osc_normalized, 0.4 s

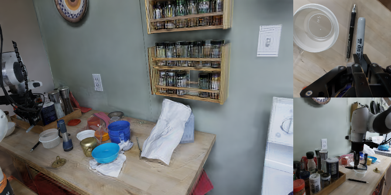R 325 369 111, 2 0 -100, -58 82 -1, 11. Camera -84 -610 516, 77 54 -34, 54 -84 -9

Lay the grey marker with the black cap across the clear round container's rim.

[0.111, -0.325, -0.005, 0.005, 0.003, 0.068, 1.00]
